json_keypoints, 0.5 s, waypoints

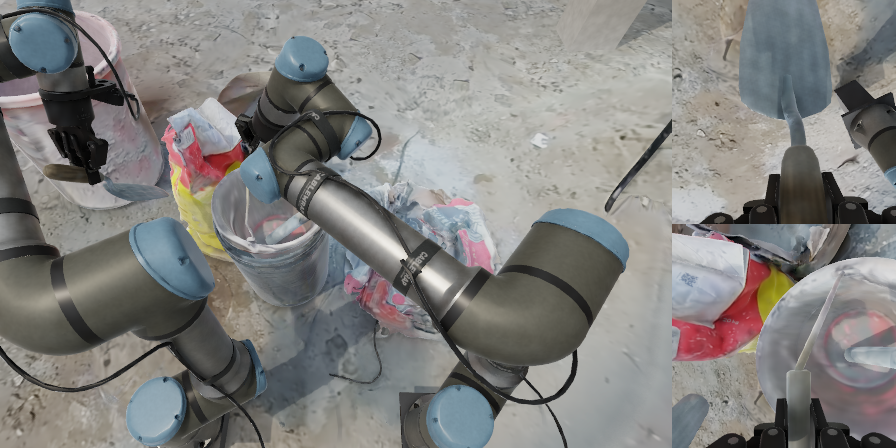R 500 134 587, 20 37 -91, -26 -87 -42, 17. L 399 461 613, -42 6 -90, -40 -91 13, 30. Camera -97 -43 1245, 54 0 -84, 3 -100 1
{"right": {"points": [476.5, 89.5, 695.4, 504.7, 150.4, 594.2, 495.3, 118.3, 579.0]}, "left": {"points": [450.3, 453.6, 722.0, 389.5, 438.0, 616.7, 409.4, 483.2, 610.3]}}

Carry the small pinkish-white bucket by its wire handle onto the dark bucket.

{"right": {"points": [455.3, 106.4, 705.3, 505.2, 140.3, 601.2, 492.1, 127.6, 592.7]}, "left": {"points": [450.6, 453.3, 721.9, 395.6, 451.4, 614.8, 403.6, 469.6, 612.3]}}
